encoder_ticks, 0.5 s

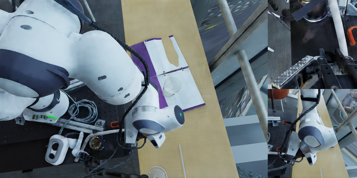R joints -4 29 -15 -129 -12 123 -1, 329 -182 53, -61 -9 -79, 8 98 -18, 24. Camera 371 -241 913, 3 32 -95, 100 -10 0
2000,2376,1883,576,1909,3450,2034,24

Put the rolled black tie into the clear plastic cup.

2047,2172,1922,523,1951,3458,2048,0
